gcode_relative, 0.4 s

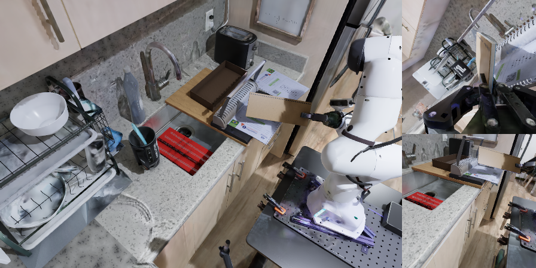R 246 -259 261, 82 54 16, 49 -54 -68, 7. Camera 157 654 1074, 38 -52 -77, -81 -59 0

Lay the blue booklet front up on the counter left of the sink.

G91 G1 X25.3 Y105.8 Z9.3 A-13.4 B-8.9 C13.1 S0.0
